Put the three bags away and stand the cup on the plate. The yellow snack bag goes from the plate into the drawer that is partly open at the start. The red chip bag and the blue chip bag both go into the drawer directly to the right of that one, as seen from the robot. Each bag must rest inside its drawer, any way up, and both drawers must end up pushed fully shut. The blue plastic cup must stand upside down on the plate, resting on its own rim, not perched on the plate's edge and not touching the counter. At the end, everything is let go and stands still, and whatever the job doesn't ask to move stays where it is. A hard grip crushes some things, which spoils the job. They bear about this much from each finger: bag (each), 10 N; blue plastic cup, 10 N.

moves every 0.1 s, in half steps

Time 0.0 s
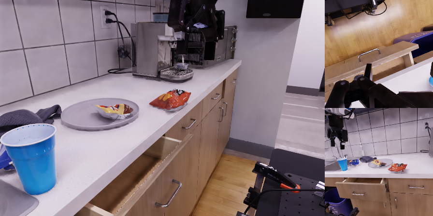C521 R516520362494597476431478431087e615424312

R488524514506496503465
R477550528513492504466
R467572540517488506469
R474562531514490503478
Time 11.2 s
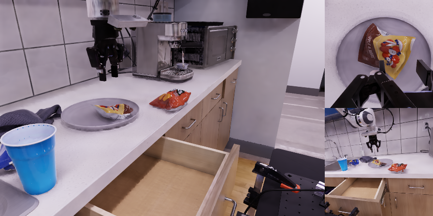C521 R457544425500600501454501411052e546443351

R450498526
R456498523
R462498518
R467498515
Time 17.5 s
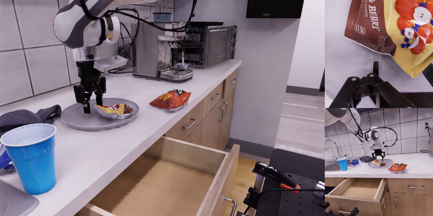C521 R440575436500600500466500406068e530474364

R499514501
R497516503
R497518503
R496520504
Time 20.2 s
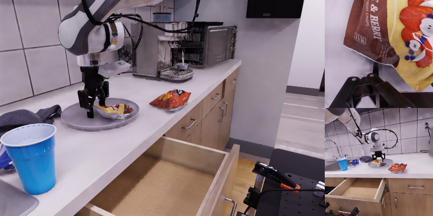C521 R443579435499600501468500405068e531471364

R566490450497480497500
R572490445499478496500
R574490445499476496500
R577490445499476496500
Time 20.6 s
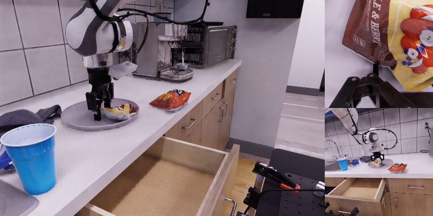C521 R450579430499600500478500403068e534462361

R577484448499476496500
R579478452501476496500
R574468456500478497500
R567458460500480497500
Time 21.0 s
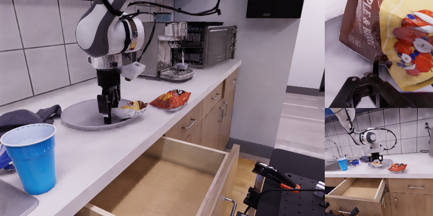C521 R459579424500600499488499401068e538454358

R557458467500482497500
R550464474501484499500
R536472482501488499500
R524478491501492499500
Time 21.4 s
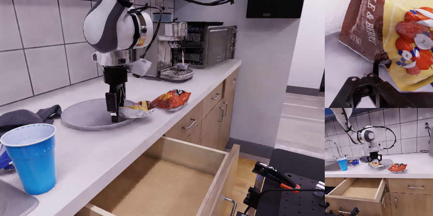C521 R465576420500600499494499400068e542449356

R513480496
R506482500
R504484501
R503482503
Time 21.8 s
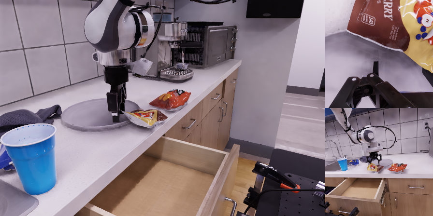C521 R465576420500600499495499400068e543448355

R520484498501492499500
R534486492501488499500
R538486491501488499500
R543488489501488499500
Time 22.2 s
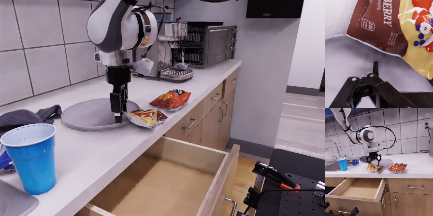C521 R468576419500600499498499400068e544446355

R540488489501488499500
R536488491501488499500
R531488492501490499500
R527484496503490500500
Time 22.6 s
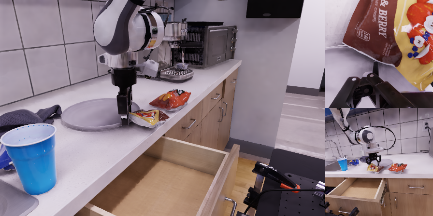C521 R472577417501600499502499400068e546444354

R524480496501490501500
R524476496501490501500
R521476499501492501500
R516476502
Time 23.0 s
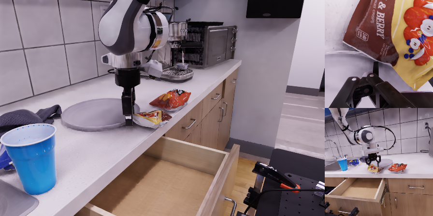C521 R475576416500600499506499400068e548443354

R508478503
R506480503
R504482504
R504484504
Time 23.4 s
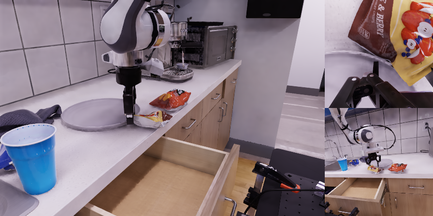C521 R475575416500600500507500400068e549442353

R504488504
R501494501
hold
hold
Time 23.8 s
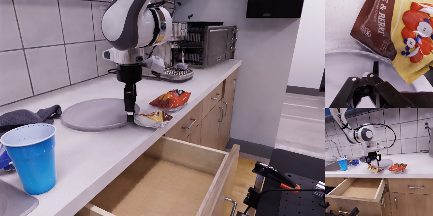C521 R476574416500600500508500400068e550441353

hold
hold
hold
hold
R490502498500510497490
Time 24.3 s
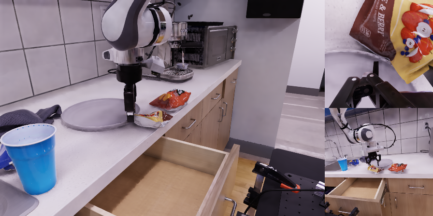C521 R476574416500600500507500400066e550441353

R479500498500518497490
R485500495500524497493
R490498496500526497500
R506500500500524497500
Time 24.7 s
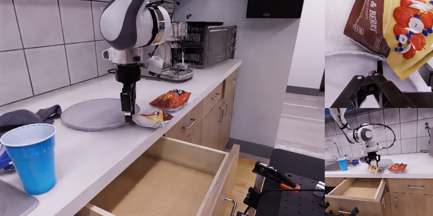C521 R475573415500600500500500400057e550441353

R517500503500520497500
R518500505500514497500
R521500505499516499500
R520498503500518500500
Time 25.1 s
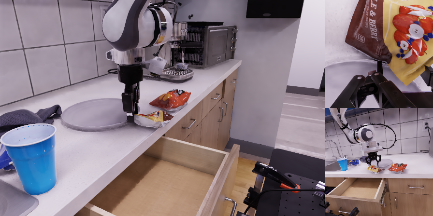C521 R477574416501600500492500400057e550441353

R520496503500520500500
R520494503500522500500
R520494503499522501500
R520494503500522503500
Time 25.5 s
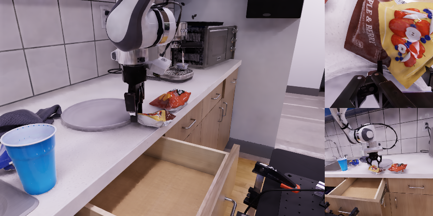C521 R480574417502600500486500401057e551440353

R516494502500520503500
R508494500500514503500
R501494499500510503500
R497494497500508503500
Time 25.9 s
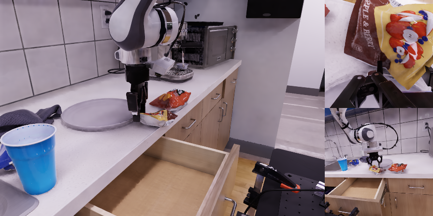C521 R482574418502600500481500402057e551440353

R497494497500508503500
R497494497500508503500
R497494497500506503500
R497496497
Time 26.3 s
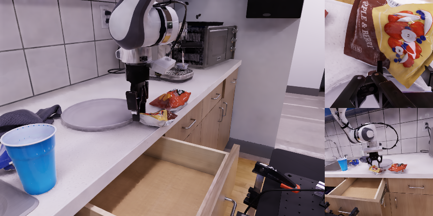C521 R482574418501600499478499403057e551439353

hold
hold
hold
hold
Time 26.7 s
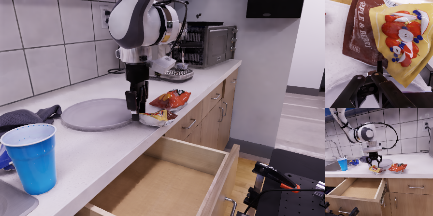C521 R482573417501600499477499403057e552439352

hold
hold
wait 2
R508502500
R516502499
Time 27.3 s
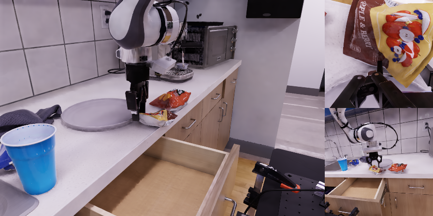C521 R482573417501600500477500403057e552439352

R520502498
R521498496
R521496496
R524496496
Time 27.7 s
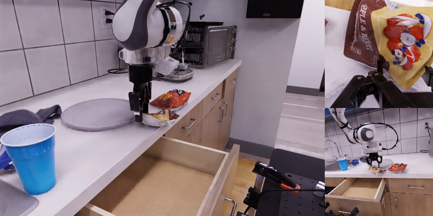C521 R484574417501600500476500403057e552438352

R520496498
R514496497
R510496499
R506498500
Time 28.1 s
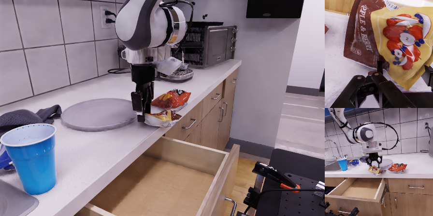C521 R486574416501600500476500403057e553438351

R504498501
R504498501
R504498501
R503498503
R503498503
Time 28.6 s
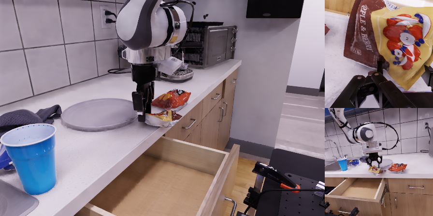C521 R486574417501600500477500403058e554437351

hold
hold
hold
hold
hold
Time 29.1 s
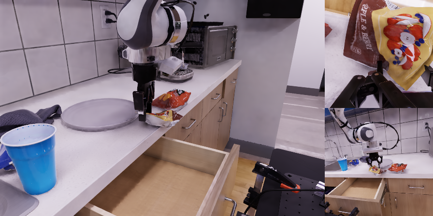C521 R486573417500600500477500403058e554437351

hold
hold
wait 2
R493484501501502501500
R483468503501506501500
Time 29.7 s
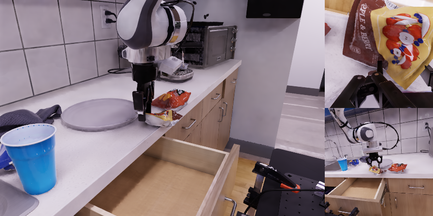C521 R486573417500600500477500403058e554437351

R483456503503518503500
R484452501503530506500
R490452498503540509500
R496456496503544509500
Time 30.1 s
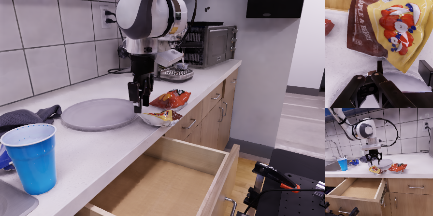C521 R484566418496600502466500406058e557435350

R517466492498546518524
R533474491495546527524
R550480491494544534521
R561482494492544535512
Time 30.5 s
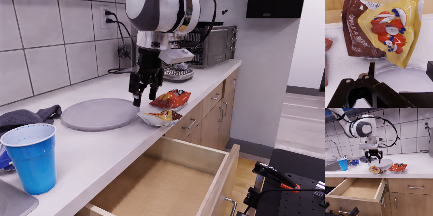C521 R487563418483599502447492416080e563431347

R562482493492540538500
R558480491494538539500
R554480490494536539500
R553482488492536538500
